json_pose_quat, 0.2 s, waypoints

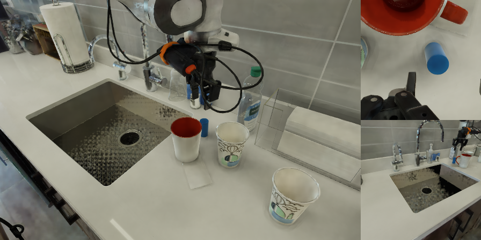R 661 -146 140, 2 2 -100, 34 94 2, 62. Camera 219 -460 498, 58 53 -62, 64 -76 -5
{"arm": {"position": [0.661, -0.146, 0.140], "rotation": [0.008, 0.172, 0.985, 0.011], "gripper": 0.062}}

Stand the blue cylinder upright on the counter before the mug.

{"arm": {"position": [0.674, -0.148, 0.126], "rotation": [0.000, 0.163, 0.987, 0.001]}}
